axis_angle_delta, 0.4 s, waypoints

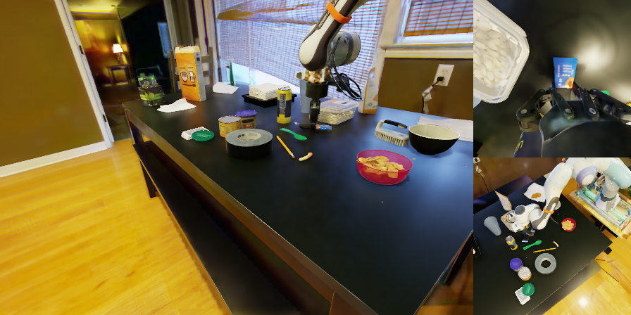R 653 -226 19, 0 0 -100, -53 85 0, 45. Camera 170 513 330, 71 -53 -45, -62 -78 -7

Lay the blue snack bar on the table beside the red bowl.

position: -7.6 7.5 7.2; rotation: 0.00 0.02 -1.00 6.5; gripper: 0.4
